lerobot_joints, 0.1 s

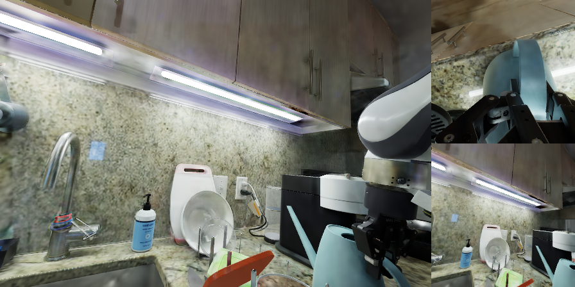R joints 87 62 -81 -139 79 125 -15, 487 -14 123, 13 -8 -99, 57 82 1, 28. Camera 492 490 292, 67 -73 14, -74 -66 9
{"j1.pos": 86.7, "j2.pos": 62.4, "j3.pos": -81.3, "j4.pos": -139.3, "j5.pos": 79.0, "j6.pos": 125.4, "j7.pos": -14.9, "grip.pos": 32}

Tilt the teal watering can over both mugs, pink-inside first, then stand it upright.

{"j1.pos": 86.2, "j2.pos": 62.6, "j3.pos": -80.5, "j4.pos": -139.2, "j5.pos": 80.0, "j6.pos": 126.7, "j7.pos": -16.5, "grip.pos": 1}
